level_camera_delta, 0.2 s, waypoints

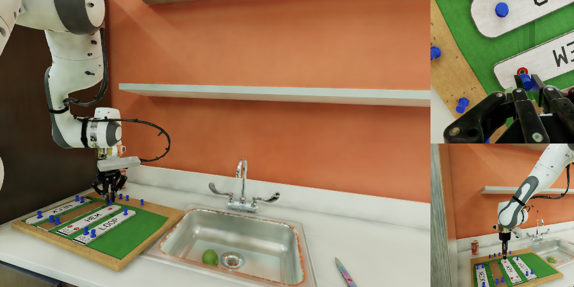R -387 357 761, -1 100 2, -69 1 -73, 12. Camera 532, 1 16 99, 100 -5 0

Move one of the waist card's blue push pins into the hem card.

R500504499498501499488
